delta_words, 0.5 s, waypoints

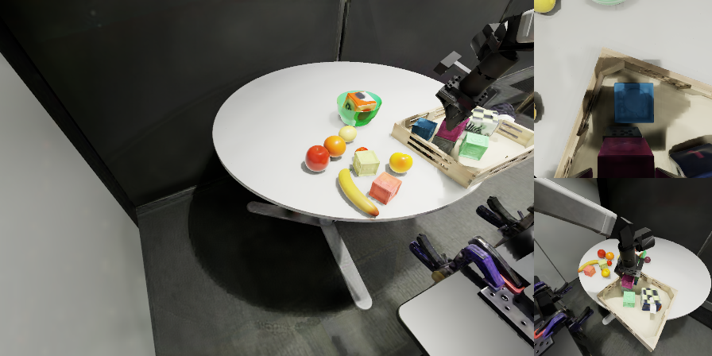R 508 455 635, -26 93 26, 72 0 70, 67. Camera 559, -6 71 70, 100 8 0

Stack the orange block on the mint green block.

R left 46 up 103 near 21 tipaway 7 ccw 2 open 1
